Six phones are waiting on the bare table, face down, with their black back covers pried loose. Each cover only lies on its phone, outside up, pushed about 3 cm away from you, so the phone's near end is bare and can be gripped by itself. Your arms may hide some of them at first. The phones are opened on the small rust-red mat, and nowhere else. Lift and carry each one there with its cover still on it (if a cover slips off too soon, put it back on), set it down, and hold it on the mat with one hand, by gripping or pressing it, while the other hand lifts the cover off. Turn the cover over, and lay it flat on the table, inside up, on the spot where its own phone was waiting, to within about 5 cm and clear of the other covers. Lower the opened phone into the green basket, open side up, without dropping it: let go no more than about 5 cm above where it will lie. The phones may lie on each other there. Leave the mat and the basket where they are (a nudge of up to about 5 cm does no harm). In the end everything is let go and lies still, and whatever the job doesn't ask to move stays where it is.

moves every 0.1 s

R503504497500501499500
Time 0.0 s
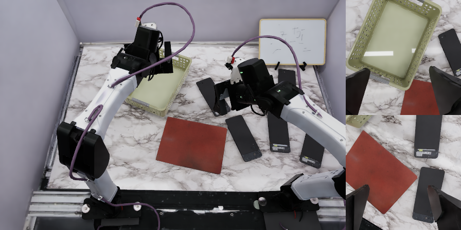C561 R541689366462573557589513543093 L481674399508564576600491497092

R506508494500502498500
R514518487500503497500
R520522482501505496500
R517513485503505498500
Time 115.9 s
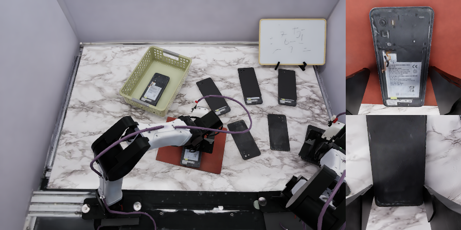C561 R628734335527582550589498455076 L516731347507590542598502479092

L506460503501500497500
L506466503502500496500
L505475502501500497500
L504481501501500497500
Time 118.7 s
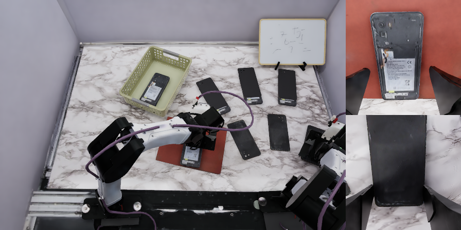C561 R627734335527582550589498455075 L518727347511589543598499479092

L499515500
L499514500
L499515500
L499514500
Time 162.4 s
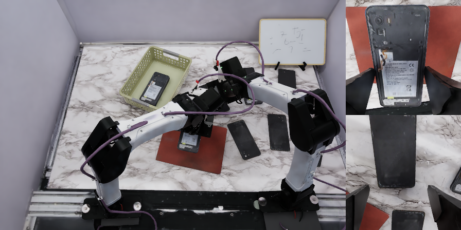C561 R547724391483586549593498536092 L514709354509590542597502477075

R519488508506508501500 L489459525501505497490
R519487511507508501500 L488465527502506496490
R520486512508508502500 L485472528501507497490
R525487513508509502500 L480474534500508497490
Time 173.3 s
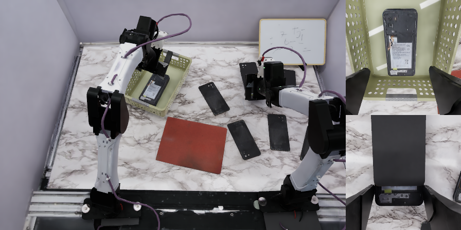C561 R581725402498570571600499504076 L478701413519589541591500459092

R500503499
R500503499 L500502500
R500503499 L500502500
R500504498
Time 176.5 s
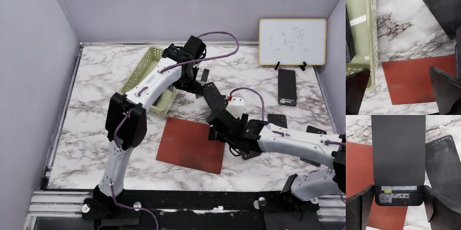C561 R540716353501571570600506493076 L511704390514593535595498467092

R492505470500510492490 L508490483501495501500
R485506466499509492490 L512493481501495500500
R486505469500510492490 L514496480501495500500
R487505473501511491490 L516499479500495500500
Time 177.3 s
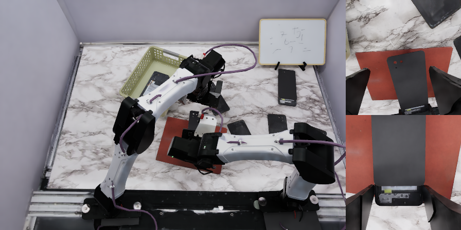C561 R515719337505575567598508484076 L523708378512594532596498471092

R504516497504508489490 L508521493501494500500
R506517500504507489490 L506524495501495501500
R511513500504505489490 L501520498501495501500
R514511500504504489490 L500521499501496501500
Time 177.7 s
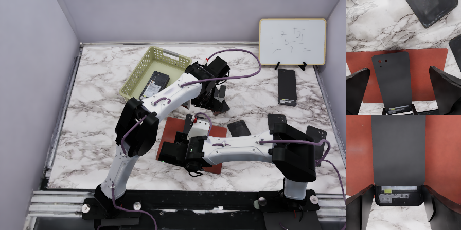C561 R510724337508575566597508479076 L526712375512594533597497474092

R516509501504503489490 L498522500501497502500
R516509501504502488490 L498523499501498502500
R517510501504502488490 L497521500
R517508500504501488490 L497518500
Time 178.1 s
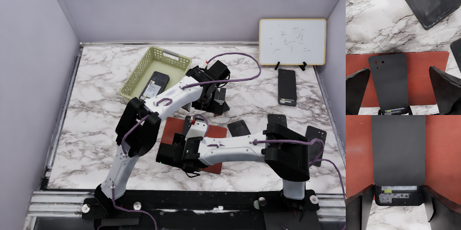C561 R509727337510575565597508477076 L526716375512594533597497475092

R518507501505501489490 L496517501
R518507501505500489490 L496518501
R519508501505500489490 L494520500500498503500
R520508501505500489490 L494519499500498503500
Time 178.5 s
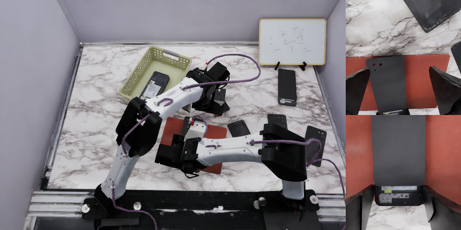C561 R508728337509575565597508477076 L527718376512593534597497475092

R522508501504501488490 L494516499500498503500
R523506501504501488490 L494513499
R524506501504501488490 L494511499
R524505501504500488490 L494511499
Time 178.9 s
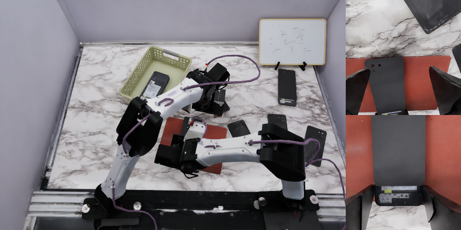C561 R507729337509575566597509477076 L527719376511593534597497476092

R524504501504500488490 L494511499
R524505500504500488490 L494509499
R523505499503500489490 L497505500
R519505498501500490490 L499502500
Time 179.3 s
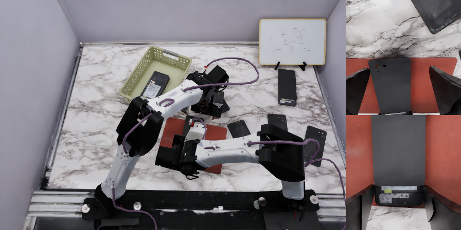C561 R510729337513572568597505477076 L525721375509594534597499477092

R514503498500500493490
R507501499500500496490
R502499500
hold
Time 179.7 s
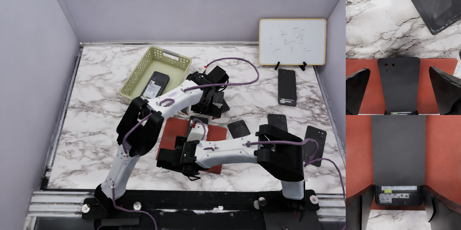C561 R513730337517571568597499477076 L525722376509594534597499477092

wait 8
R499502500 L499504499
R500505500 L498509498
R500507500 L499514498
R501508500501500500490 L501515500
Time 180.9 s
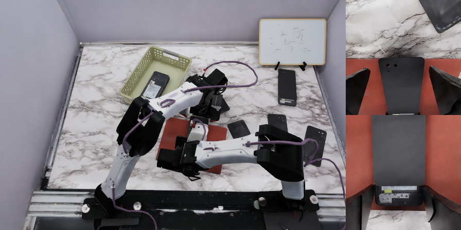C561 R514730337517571568597499477076 L524725374507594533597500477092

R501509500 L503512503
R501508500 L504510504502500498500
R501507501 L504509504
R501506501 L503510503
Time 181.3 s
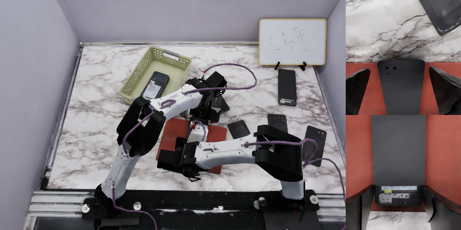C561 R514732337517571569597499477076 L524728374508594533597500477092

R501505501 L503511503
R502505501 L502511502
R502505501 L502510502
R502505501 L502509502
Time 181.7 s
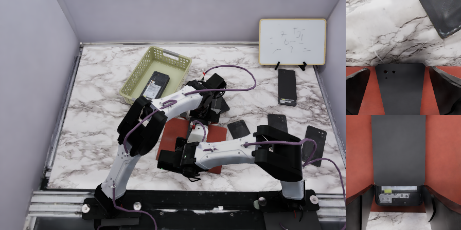C561 R514732337517571569597499477076 L524730374509594534597499477092

R501504501 L502506502
R501502501 L502505502
L502503502
L501503502
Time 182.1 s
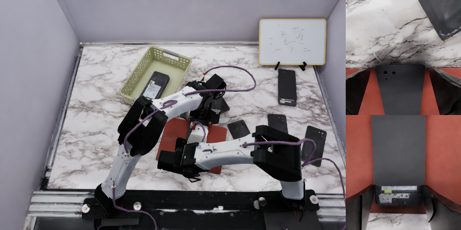C561 R514733337517570569597499477076 L525731375509594534597499477092

L501503501
L501503501
L500503501
L500502501
hold
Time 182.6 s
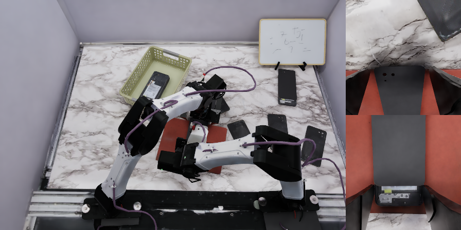C561 R514733337517570569597499477076 L525732375509594534597499477092

hold
hold
hold
L500499500500500500470
L500499500500500500470
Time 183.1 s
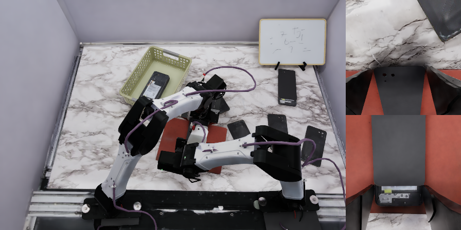C561 R514733337517570569597499477076 L525732375509594534597499477080

L500499500500500500478
L499499500500500500487
L500494502500500500487
L501489504500500500487
L502477509
L504464514
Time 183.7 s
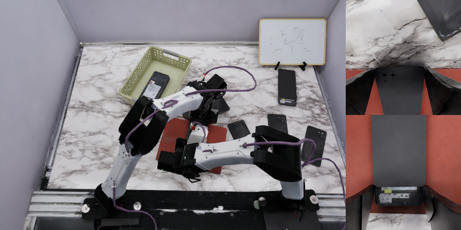C561 R514733337517570569597499477076 L525730375509594534597499477075

L505460516
L501463513
R500500499499500500517 L492474506498499497490
R499500499499500500517 L487482502496499494490
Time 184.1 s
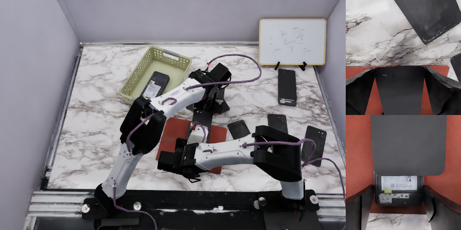C561 R514733337517570570597499477083 L528721379511593536597497478075

R499497499499500500516 L484481500496499486490
R500494498 L484473499496499478490
R499483498499499504500 L488458502499499471490
R498472498499498508500 L497444509503498465490
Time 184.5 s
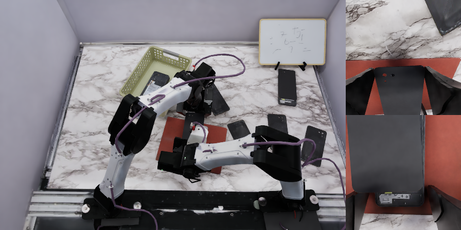C561 R514733337517570570597500477092 L520721377520594529597484483075

R499459499499496517500 L503442513504499463490
R499447499498494524500 L505447512503499463490
R502443500498492529500 L507452513502500463490
R502444501497490530500 L508454513501500464490
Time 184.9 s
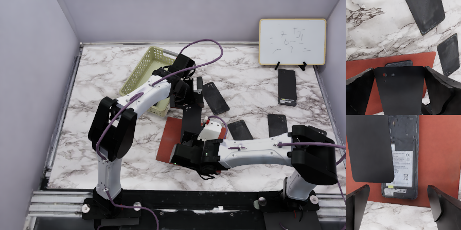C561 R517719338501569572596520479092 L517712381544584531590458488075

R504450503496488530500 L511451515502500463490
R504453504496487529500 L512447517503500463490
R499454507496486530500 L512443517504500462490
R494453509497484530500 L510441517504501462490
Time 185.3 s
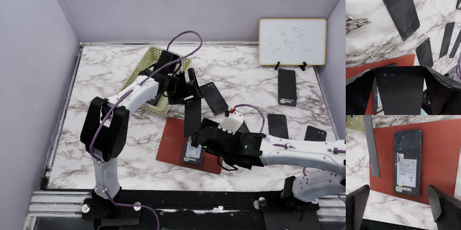C561 R524706342480567572588545482092 L517706386564570532575434494075

R489456512498483531500 L508441517504501462490
R486458514499481531500 L506440515504501463490
R484461515500480532500 L505443512505501463490
R482461515501479532500 L504444510505501463490
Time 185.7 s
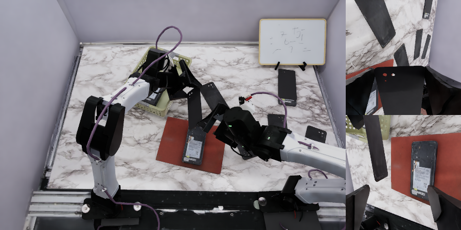C561 R526698350461561569574565484092 L517699391579551534554416500075

R481462514502479532500 L503446507506502465490
R480462512504479532500 L502447506507502467490
R481463510505480530500 L501450505508502469490
R482465509506481529500 L500457502508503471490
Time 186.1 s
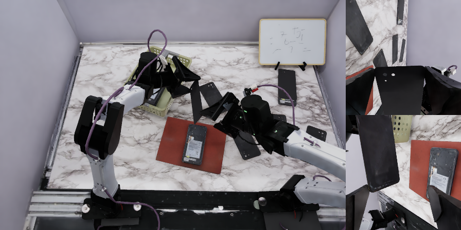C561 R526693357442549565557582489092 L517693394587529539530405502075

R485470509506483527500 L500463499507503473490
R487476510505484526500 L499470497506504474490
R490478510505485525500 L499474494505505478490
R491478509505487524500 L499474493505506481490
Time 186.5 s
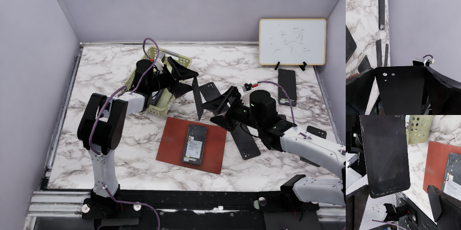C561 R525691362429536561540592493092 L516691396590512543511401503075

R492477506506488522500 L499472492507506485490
R493477504506489521500 L499472491507506488490
R496480504505489520500 L499475491507507492490
R497482504505491518500 L498479491506507494490
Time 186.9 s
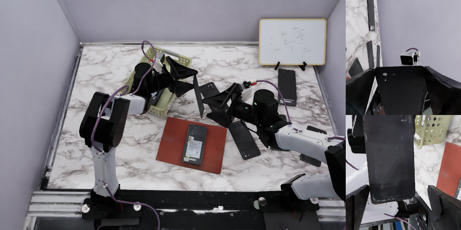C561 R524689365421522557523597495092 L516688396590503543503400502075

R498484502505491518500 L498482491505506496490
R498483501505491519500 L498483492505506496490
R498482498506490518500 L498486494505505497490
R496475495508489517500 L497490497504502499490
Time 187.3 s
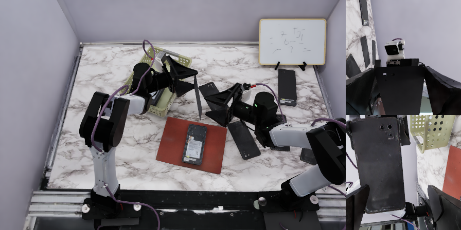C561 R525692369419514557511599491092 L516685393593499538499400500075

R495470491510489513500 L498494500503500500490
R495470489510490509500 L499496502
R496475488509491506500 L500497502
R496480489508491504500 L500497502
